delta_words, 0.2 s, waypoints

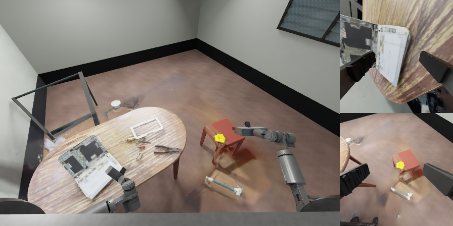R 489 831 640, -3 70 71, 100 2 2, 96. L -356 938 367, -51 73 45, 67 67 -31, 81. Base. Camera 1040, -1 72 69, 100 1 0

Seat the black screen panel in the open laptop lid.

R right 0 L left 27 near 39 tipaway 3 tipleft 9 open 9 B500500500
